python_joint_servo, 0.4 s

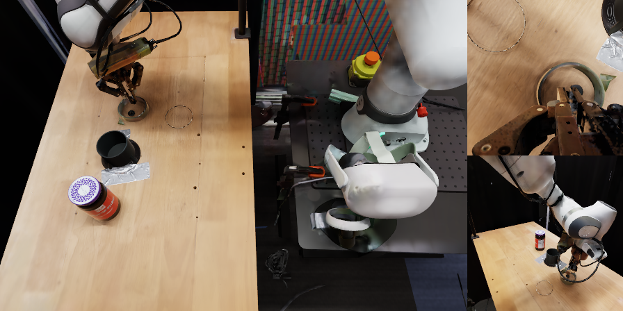R joints -9 42 2 -90 11 123 36, 651 -39 58, -16 19 -97, 77 64 1, 9. Camera 326 463 725, 4 -45 -89, -100 -7 -1
arm.servo_j([-0.150, 0.738, 0.040, -1.574, 0.186, 2.139, 0.635])
arm.gripper.move(0.009)

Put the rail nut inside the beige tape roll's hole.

arm.servo_j([-0.163, 0.751, 0.046, -1.545, 0.187, 2.097, 0.630])
arm.gripper.move(0.000)
